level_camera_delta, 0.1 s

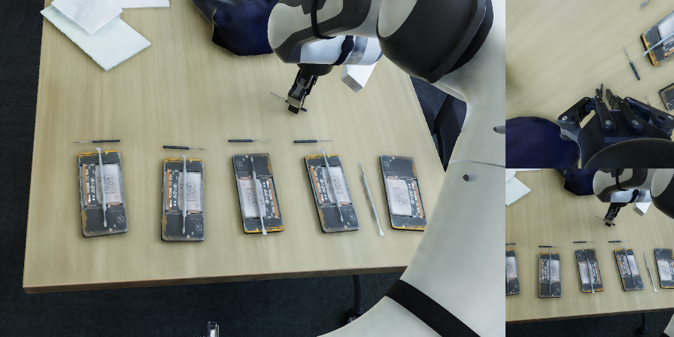R 249 837 728, 0 100 -2, -44 -2 -90, 21. Camera 850, 16 82 55, 98 -19 0

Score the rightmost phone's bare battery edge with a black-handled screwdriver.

R500500500500500500498
